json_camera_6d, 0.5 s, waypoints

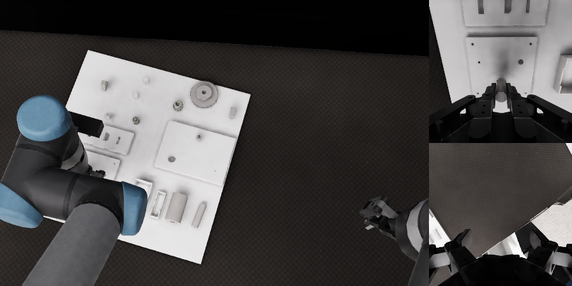R 270 150 791, 1 29 96, 75 63 -20, 85. L -274 78 1078, -4 41 91, 96 27 -8, 15. Camera 1111, 0 -28 -96
{"right": {"position": [0.270, 0.150, 0.791], "rotation": [0.663, -0.717, 0.214, 0.748, 0.632, -0.202], "gripper": 0.085}, "left": {"position": [-0.274, 0.078, 1.078], "rotation": [0.281, -0.870, 0.405, 0.959, 0.273, -0.078], "gripper": 0.015}}

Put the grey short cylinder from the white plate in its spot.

{"right": {"position": [0.270, 0.150, 0.791], "rotation": [0.663, -0.717, 0.215, 0.748, 0.632, -0.202], "gripper": 0.085}, "left": {"position": [-0.274, 0.079, 1.083], "rotation": [0.282, -0.882, 0.378, 0.959, 0.272, -0.080], "gripper": 0.000}}
